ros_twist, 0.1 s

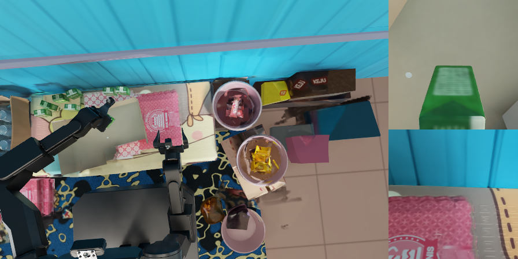R 447 -227 171, 94 1 -34, 2 -100 3, 99. L 522 57 159, 6 -7 -100, -68 -73 1, 25. Camera 342 -328 1377, 9 0 -100, -8 -100 -1

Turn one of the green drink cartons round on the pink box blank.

right_twist: {linear: {x: 0.000, y: 0.000, z: 0.000}, angular: {x: 0.00, y: 0.00, z: 0.00}}
right_gripper: {position: 0.099}
left_twist: {linear: {x: -0.039, y: -0.113, z: -0.032}, angular: {x: 0.03, y: 0.01, z: -0.68}}
left_gripper: {position: 0.019}
